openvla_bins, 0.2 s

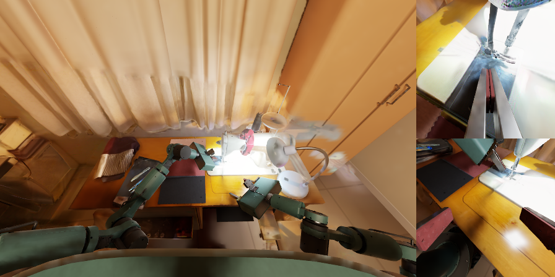R 135 212 606, -52 3 85, 74 -48 47, 86. L 38 116 784, 66 25 71, 43 65 -63, 0. Base. Camera 670, 0 -69 -73

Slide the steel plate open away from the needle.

128 128 128 128 128 128 255 119 128 128 128 129 127 0 128 128 128
